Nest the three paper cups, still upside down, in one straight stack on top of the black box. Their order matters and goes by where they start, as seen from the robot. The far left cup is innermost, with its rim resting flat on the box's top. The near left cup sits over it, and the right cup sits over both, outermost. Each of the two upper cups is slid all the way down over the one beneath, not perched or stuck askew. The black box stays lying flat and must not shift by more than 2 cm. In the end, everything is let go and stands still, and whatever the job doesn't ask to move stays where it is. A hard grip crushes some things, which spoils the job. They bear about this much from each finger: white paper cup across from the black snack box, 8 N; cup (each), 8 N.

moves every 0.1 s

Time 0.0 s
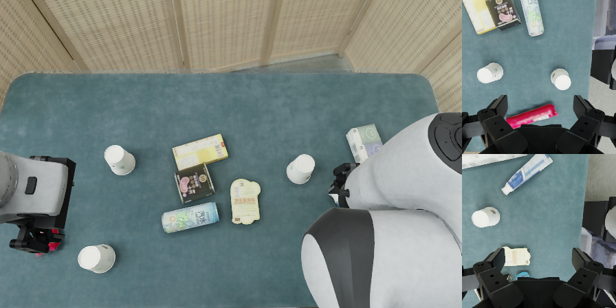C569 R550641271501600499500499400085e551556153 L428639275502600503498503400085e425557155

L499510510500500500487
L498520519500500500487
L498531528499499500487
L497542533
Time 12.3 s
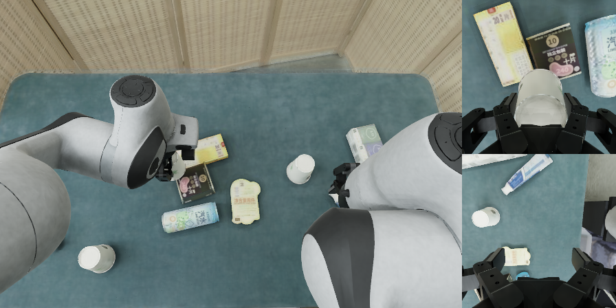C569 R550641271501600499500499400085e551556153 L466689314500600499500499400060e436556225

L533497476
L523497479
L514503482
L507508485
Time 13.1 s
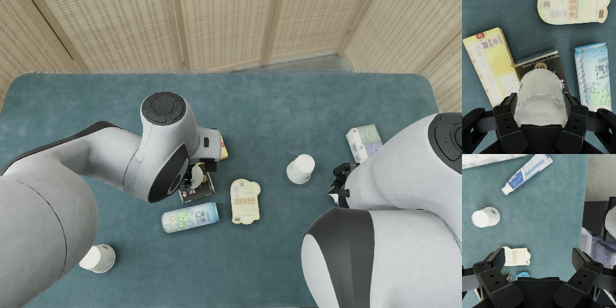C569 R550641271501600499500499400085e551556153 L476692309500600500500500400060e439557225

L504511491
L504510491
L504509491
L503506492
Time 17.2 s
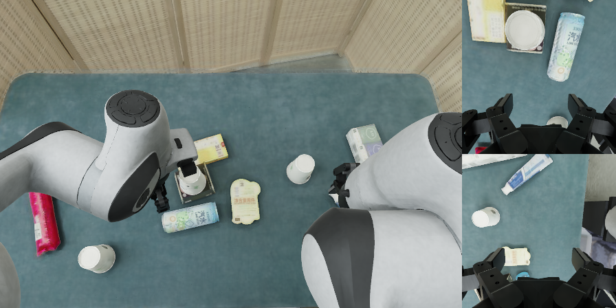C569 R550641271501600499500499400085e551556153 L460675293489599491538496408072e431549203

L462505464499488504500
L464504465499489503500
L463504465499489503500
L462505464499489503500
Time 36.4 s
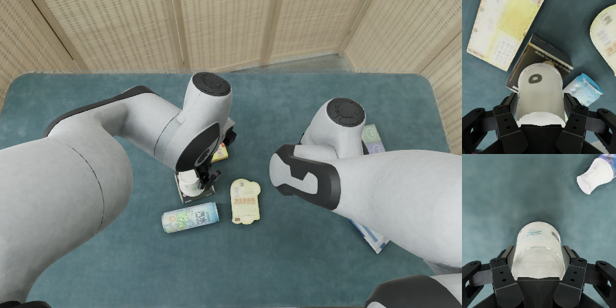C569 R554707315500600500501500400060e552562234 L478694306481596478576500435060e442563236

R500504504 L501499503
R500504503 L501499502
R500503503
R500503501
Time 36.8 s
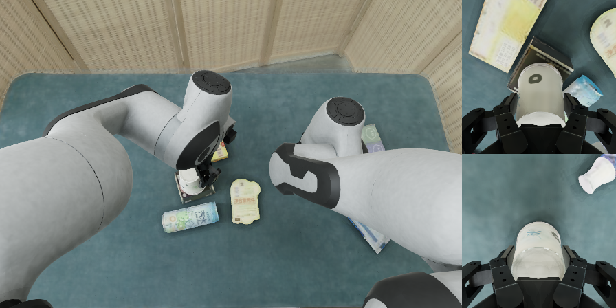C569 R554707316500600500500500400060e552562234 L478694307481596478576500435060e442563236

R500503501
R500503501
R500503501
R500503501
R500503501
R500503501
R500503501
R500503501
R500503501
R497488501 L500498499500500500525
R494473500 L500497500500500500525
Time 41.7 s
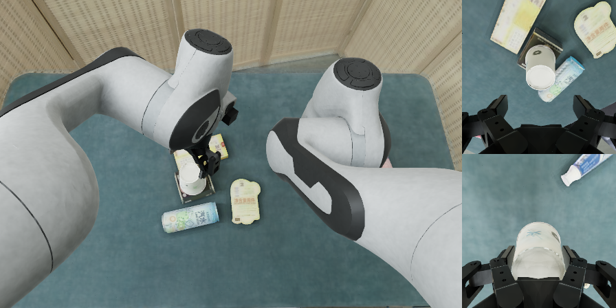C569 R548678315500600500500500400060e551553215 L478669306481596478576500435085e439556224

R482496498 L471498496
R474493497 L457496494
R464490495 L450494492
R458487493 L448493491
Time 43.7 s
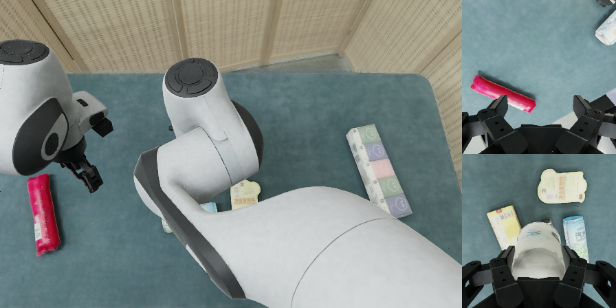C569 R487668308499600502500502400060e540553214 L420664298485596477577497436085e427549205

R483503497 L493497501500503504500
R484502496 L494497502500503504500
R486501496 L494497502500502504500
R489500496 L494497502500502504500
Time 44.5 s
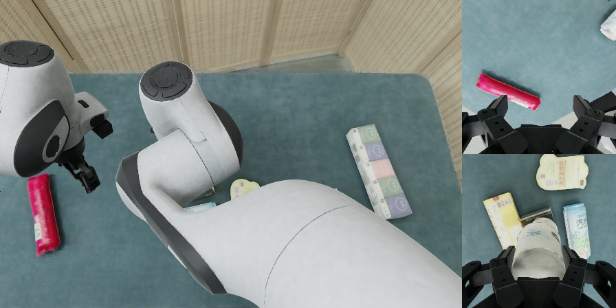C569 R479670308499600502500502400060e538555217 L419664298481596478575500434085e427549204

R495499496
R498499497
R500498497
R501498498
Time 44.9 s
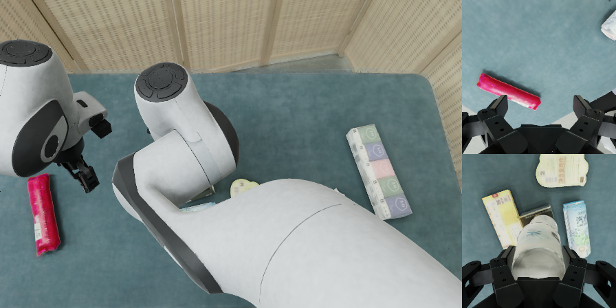C569 R478670308499600501500501400060e537555217 L418664298481596478575500434085e427549204

R502498497
R502498497
R501498498
R501499499
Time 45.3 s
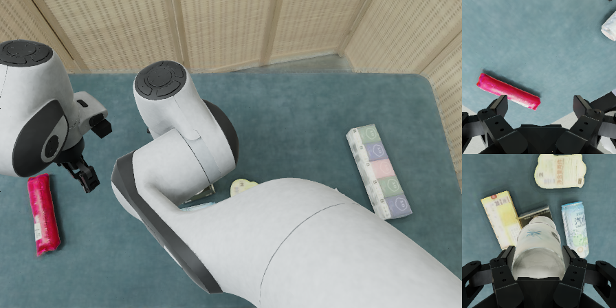C569 R479670307500600500500500400060e537555217 L418664298481596478576500434085e427549204

R500499499
hold
hold
hold
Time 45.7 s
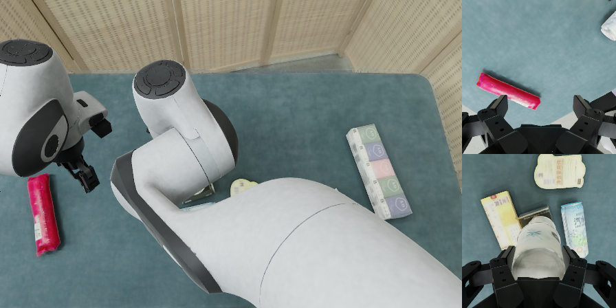C569 R478670307500600500500500400060e537555217 L418664298481596478576500435085e427549204

hold
R499502498
R498503495
R497504494
R498504495
R500504496
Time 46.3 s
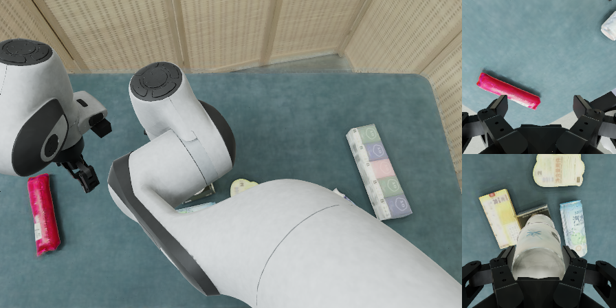C569 R477670306500600500501500400060e537555217 L418663298481596478576500435085e427549204

R502503497
R502503498
R502503498
R502503498
R502502498
R502502499
hold
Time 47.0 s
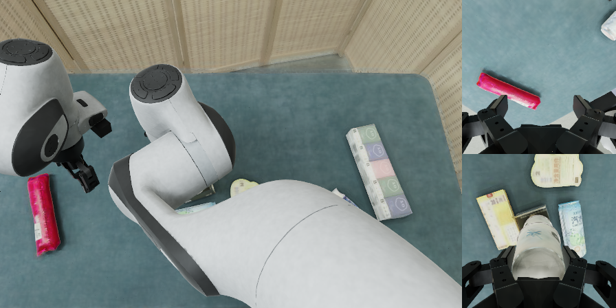C569 R478671306501600499500499400060e537555217 L418663298481596478576500435085e427549204

hold
hold
hold
hold
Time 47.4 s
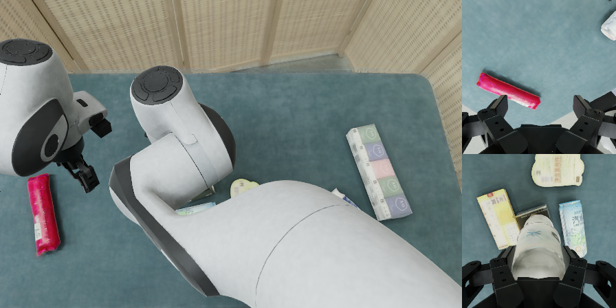C569 R477671306500600500500500400060e537555217 L418663298481596478576500435085e427549204

R501498500
R501498500
R501498499
R501498499
R502501499
R502503499
R501516499
R501528499
R500537499
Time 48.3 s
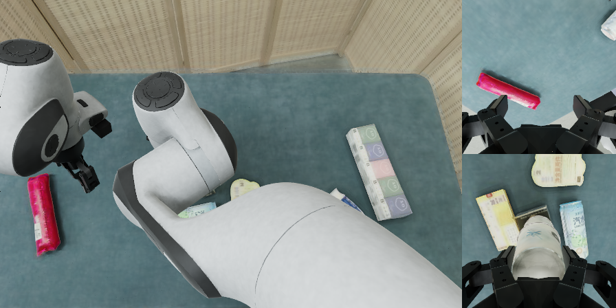C569 R478674305500600501500501400060e537555218 L418664298481596478576500435085e427549204

R499540500
R498539502
R497531503
R496525504
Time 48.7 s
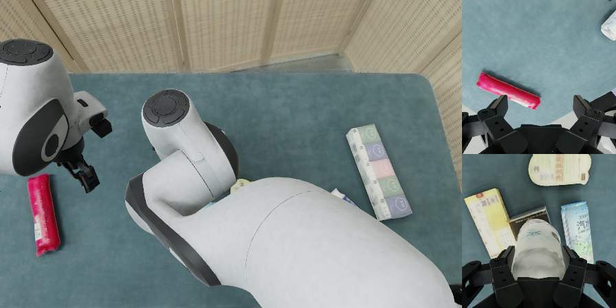C569 R478683305500600501500501400060e535557222 L418664298481596478576500435085e427549204

R496520503
R496517503
R497516503
R497514503
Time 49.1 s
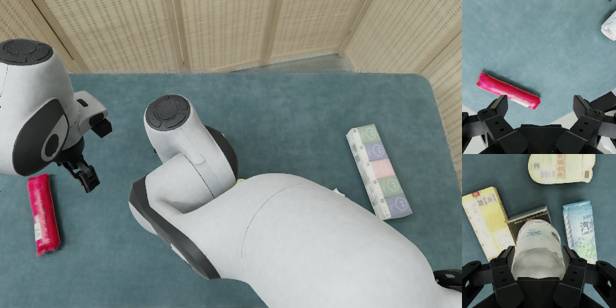C569 R478687305500600500500500400060e535559224 L418664298481596478576500435085e427549204

R497515502
R497515502
R496515502
R496513502
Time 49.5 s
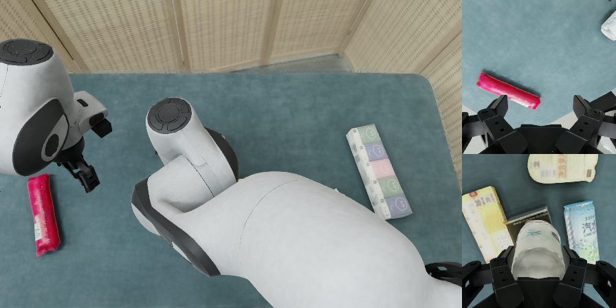C569 R478689305500600500500500400060e534559226 L418664298481596478576500435085e427549204

R496510502
R497508502
R497506502
R497506502
R497506502
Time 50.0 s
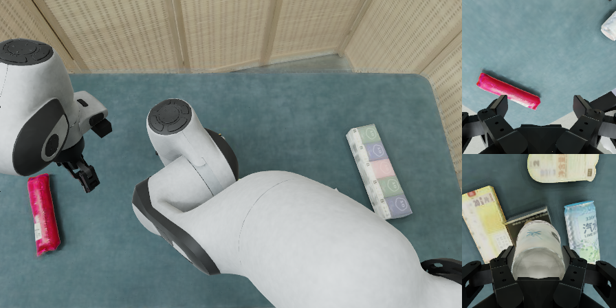C569 R478690305500600500500500400060e534560226 L418664298481596478576500435085e427549204

R497506502
R497505502
R497503503
R498500503
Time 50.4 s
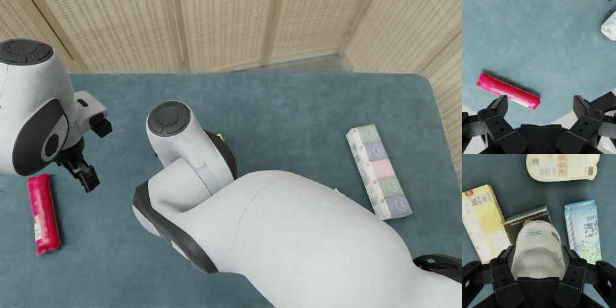C569 R478692305500600500500500400060e533560227 L418664298481596478576500435085e427549204

R498499503
R498499503
R499500501
hold
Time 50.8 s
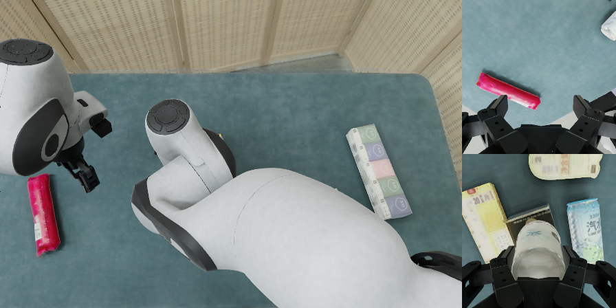C569 R477692306500600500500500400060e533561228 L418664298481596478576500435085e427549204

hold
hold
hold
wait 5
R501498499500500500525
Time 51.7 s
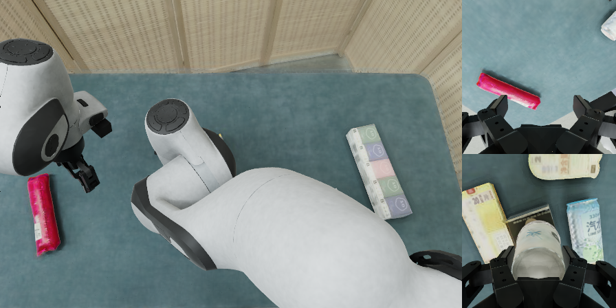C569 R477692305500600500500500400060e533561228 L418664298481596478576500435085e427549204

R501496499500500500525
R501484499500500500525
R500471500500500500513
R500453500
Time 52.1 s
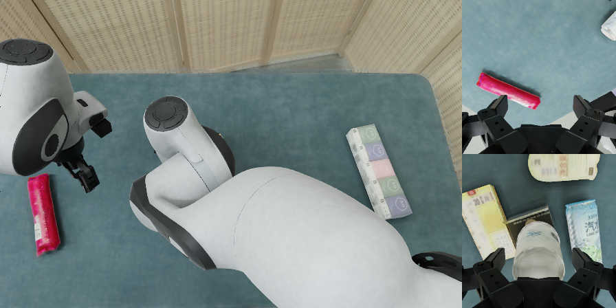C569 R478690306501600499500499400085e534560226 L418664298481596478576500435085e427549204

R500439499
R499431497
R498429495
R498448493499499504500
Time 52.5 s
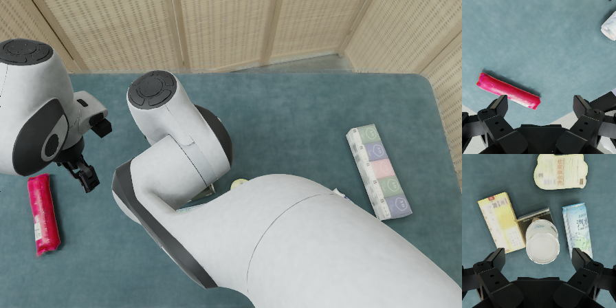C569 R478672307504600501499501400085e536556219 L418664298481596478576500435085e427549204

R498469493499499504500
R498488493498498504500
R497499494498498504500
R497501494498498504500
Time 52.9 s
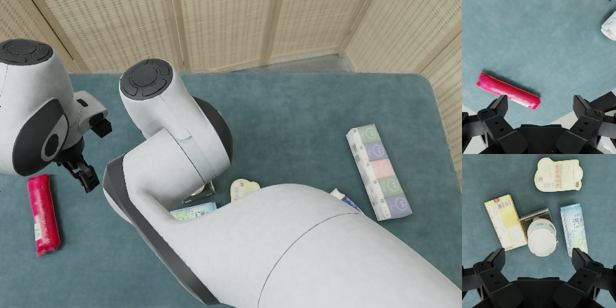C569 R478666307504600502499502400085e537554216 L418664298481596478576500435085e427549204

R497501494498498504500
R497501495498498504500
R499500497499498503500
hold
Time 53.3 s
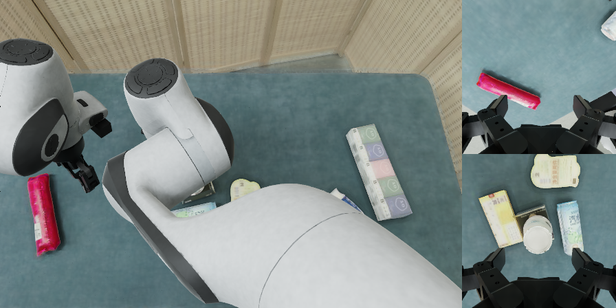C569 R477667305501600499500499400085e537554216 L418664298481596478576500435085e427549204

hold
hold
hold
R500498499
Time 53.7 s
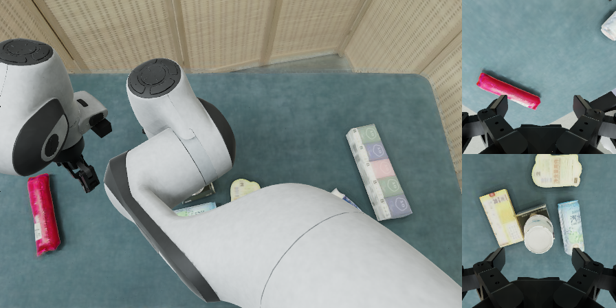C569 R477667306500600499501499400085e537554216 L418664298481596478576500435085e427549204

R501498499
R501498499
hold
hold
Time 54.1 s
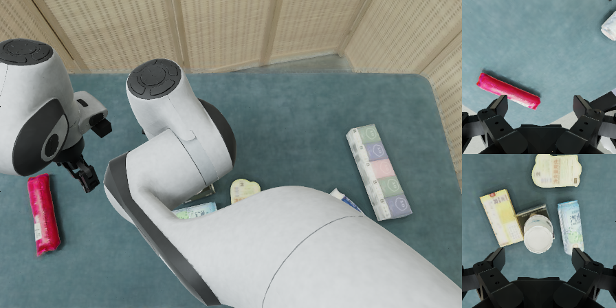C569 R477667305500600500501500400085e537554215 L418664298481596478576500435085e427549204

hold
hold
hold
hold
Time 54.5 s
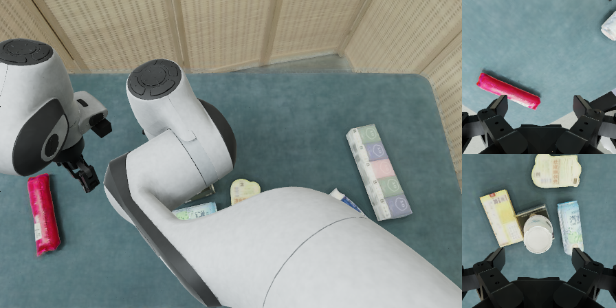C569 R477667305500600500501500400085e538554215 L418664298481596478576500435085e427549204

hold
hold
hold
hold
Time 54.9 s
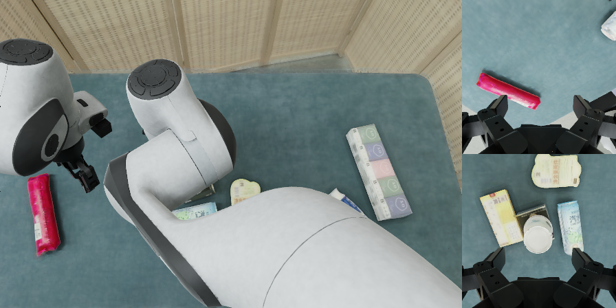C569 R477667305500600500501500400085e538554215 L418664298481596478576500435085e427549204

hold
hold
hold
hold
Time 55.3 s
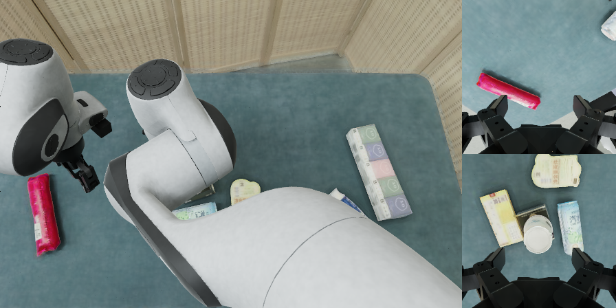C569 R477667305500600500501500400085e538554215 L418664298481596478576500435085e427549204

done
